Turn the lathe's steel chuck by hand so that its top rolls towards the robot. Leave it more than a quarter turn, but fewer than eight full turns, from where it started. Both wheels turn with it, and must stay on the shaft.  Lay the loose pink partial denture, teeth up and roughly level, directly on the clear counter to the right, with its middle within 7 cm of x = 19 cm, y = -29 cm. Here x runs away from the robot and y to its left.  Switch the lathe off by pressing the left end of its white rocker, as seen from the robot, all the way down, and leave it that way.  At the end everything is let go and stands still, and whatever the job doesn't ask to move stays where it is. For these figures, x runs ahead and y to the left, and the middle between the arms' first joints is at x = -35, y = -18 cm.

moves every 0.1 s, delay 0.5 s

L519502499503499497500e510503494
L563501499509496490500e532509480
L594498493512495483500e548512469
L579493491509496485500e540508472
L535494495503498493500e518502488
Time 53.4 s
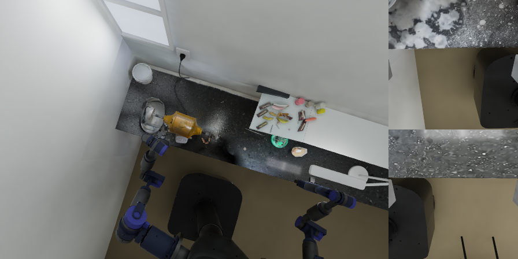C586 R671857187500600504596501472090e662844128 L443856254501600502595499470090e423844201

L507497501
L500498503
L500497502
L500497502
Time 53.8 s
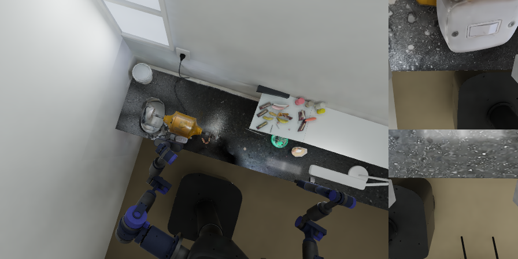C586 R671857187500600504596501472090e662844128 L469856252516598514596488474090e434847194

L501498503
L501498502
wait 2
L499503502502500498460
L499505504503500497460
L498507504503500498460
L498506505503500498460
L498507504502500498460
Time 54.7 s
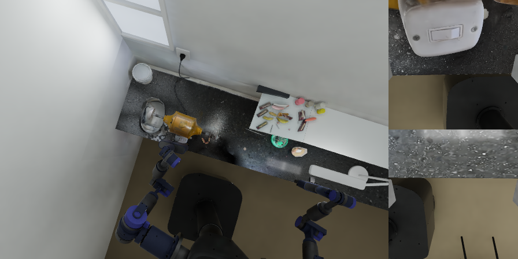C586 R671857187500600504596501472090e662844128 L474856251519597516596485475090e437848190

L499507504502500498477
L499506503
L499506502
L500507502e503502492
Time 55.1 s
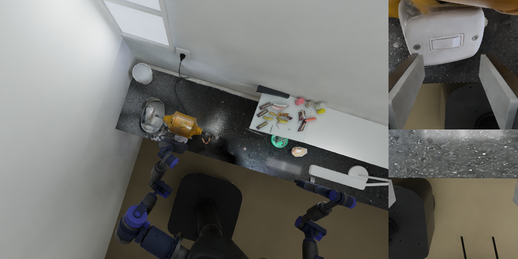C586 R671857187500600504596501472090e662844128 L474857253523595520595482474032e435849188

L501507502e503502492
L502505501
L501504501
L500503501
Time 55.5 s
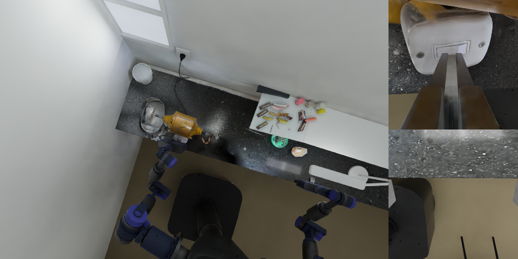C586 R671857187500600504596501472090e662844128 L474860254525594522595481474000e432851185

L500502500
L500502500
L500502501
L501502501
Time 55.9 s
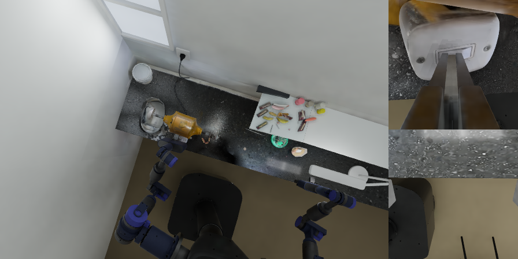C586 R671857187500600504596501472090e662844128 L474862255525594522595481474000e433851183

hold
L500501500
hold
hold
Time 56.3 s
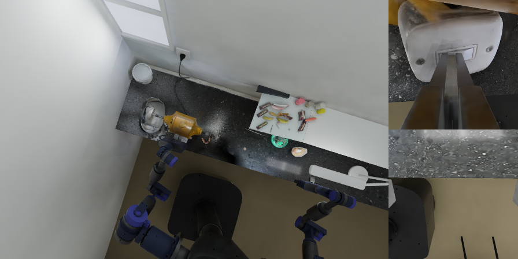C586 R671857187500600504596501472090e662844128 L474863255525594522595481474000e432851182

L500501500
hold
L501501500
L501501500
L500501500
L500501501
L500501501
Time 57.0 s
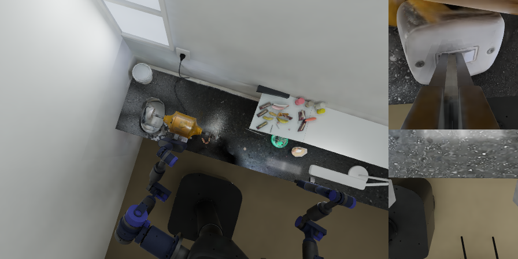C586 R671857187500600504596501472090e662844128 L474864256525594522595481474000e432851182

L500500500
hold
L500500500
L499499499
L499498499
hold
L501490495
L502480490502500501500
L508467493506500502500
L513457498508499503500
L523453500508499503500e600474492
L530454498506498502500e550478510
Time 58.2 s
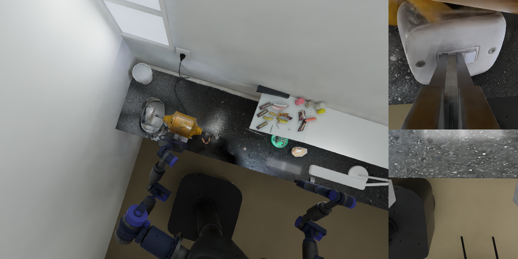C586 R671857187500600504596501472090e662844128 L474864255525594522595481474000e435851182

L529456504507499502500
L529458506507500503500
L531458505507500503500e511481531
L531458505507500503500e508479534
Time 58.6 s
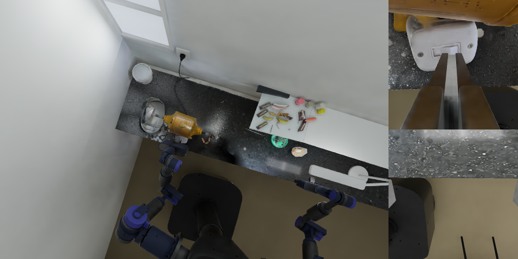C586 R671857187500600504596501472090e662844128 L477849253521593530595488473000e454847181

L529459506507500504500
L530458506507500503500
L518475503504500501500
L506492501e499495509
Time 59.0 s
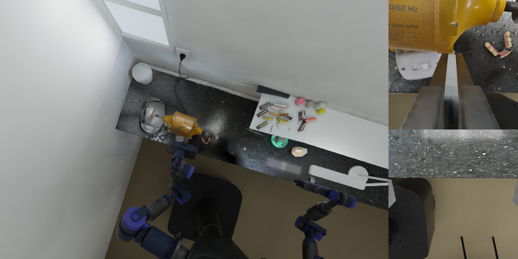C586 R671857187500600504596501472090e662844128 L489831254517591539596494473000e470838188

Le495500506
hold
hold
hold
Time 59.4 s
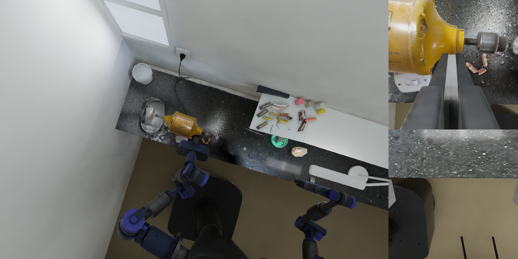C586 R671857187500600504596501472090e662844128 L501815256513587548596501473000e475829198

L501501503e497502501
L505505512503499500500e491506500
L510511523507499500500e483512498
L514518530509499500500e476517496
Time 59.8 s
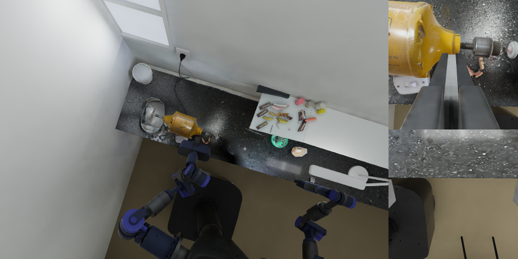C586 R671857187500600504596501472090e662844128 L502814256513587548597500474000e475828200

L518525534510499500500e471519495
L522532535510500499500e467520494
L524538532510502498500e463520492
L524543526509504498500e462519491
L523546519507505498500e463517491
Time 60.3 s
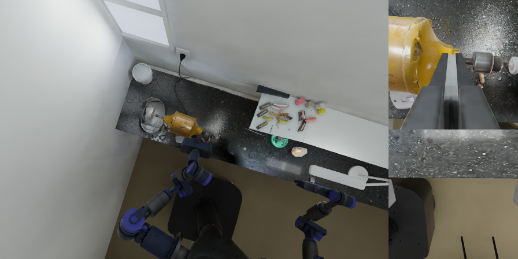C586 R671857187500600504596501472090e662844128 L505817263513583554597502475000e470831200

L521545512505505498500e467514491
L517542506504505498500e472511491
L512534502502504498500e477508493
L506521500e487504496
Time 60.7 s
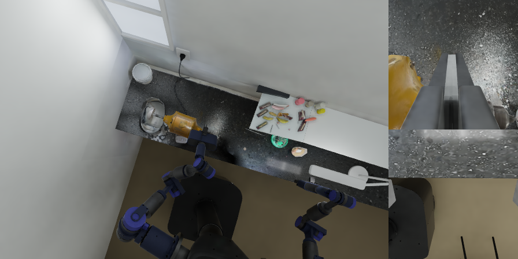C586 R671857187500600504596501472090e662844128 L516830278516573566597503474000e457839197

L502508500e495501499
L501502500
hold
hold
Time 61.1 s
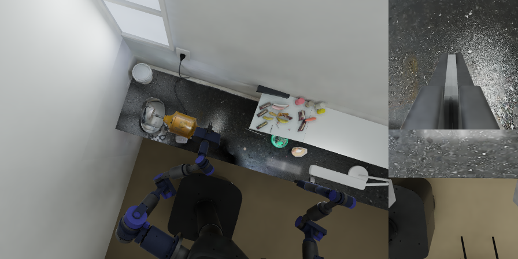C586 R671857187500600504596501472090e662844128 L524848283523567570595501468000e445845193

hold
L500501499
L500501499
L500501499
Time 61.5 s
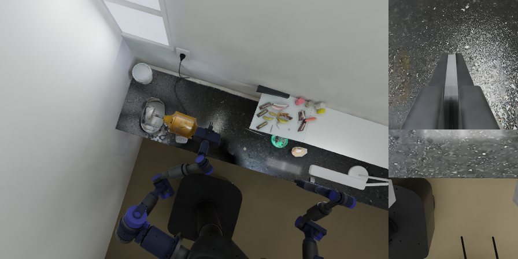C586 R671857187500600504596501472090e662844128 L525851282524567570594501467000e442846193

L499502499
L499502498
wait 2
L500501499
hold
L499502499
L499502498
hold
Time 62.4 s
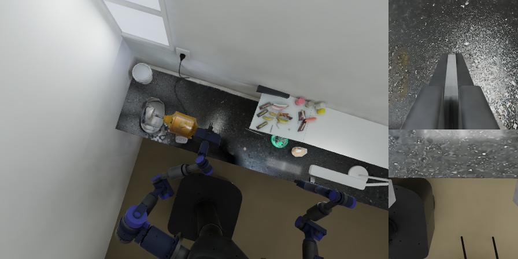C586 R671857187500600504596501472090e662844128 L525852282524568570594501467000e441846192

hold
L500502499e495500502
L500502499e495500502
L499501499
L499501498
L500502499
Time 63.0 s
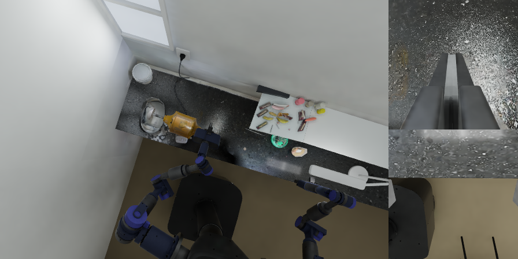C586 R671857187500600504596501472090e662844128 L525853281524568570594501467000e441846192

L500502499
L500501498
hold
L499502499
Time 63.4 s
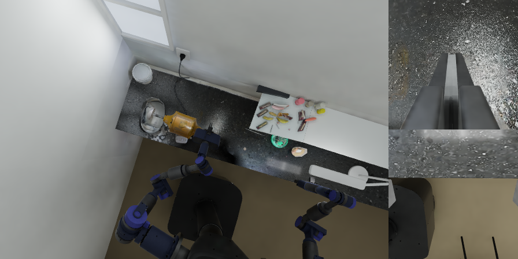C586 R671857187500600504596501472090e662844128 L525853281524567570594501467000e440846192

L499502499
hold
L500501499
L500502498
